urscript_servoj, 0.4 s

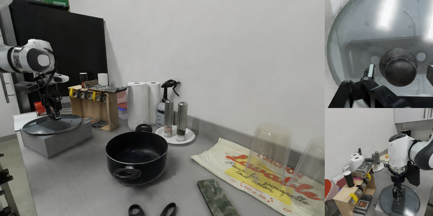R joints 16 24 16 -135 -20 158 36, 414 289 149, 0 0 -100, -24 97 0, 74. Camera 270 -605 441, 68 67 -30, 71 -70 3
servoj([0.2851, 0.4147, 0.2732, -2.3607, -0.3444, 2.7510, 0.6223])
rq_move(29)

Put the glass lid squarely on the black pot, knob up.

rq_move(160)
